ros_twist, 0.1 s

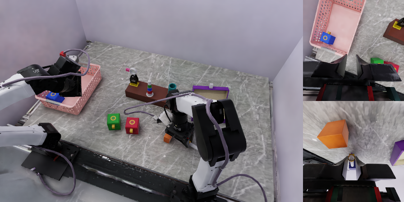R 205 -216 30, -3 -11 -99, 96 -28 1, 25. L 212 285 162, 65 27 -71, 35 -94 -3, 33. Camera -211 -204 799, 59 21 -78, 33 -95 -1

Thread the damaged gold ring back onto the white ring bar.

right_twist: {linear: {x: 0.009, y: 0.047, z: 0.093}, angular: {x: 0.05, y: 0.01, z: -0.06}}
right_gripper: {position: 0.000}
left_twist: {linear: {x: -0.004, y: 0.006, z: 0.000}, angular: {x: 0.00, y: 0.00, z: 0.00}}
left_gripper: {position: 0.034}
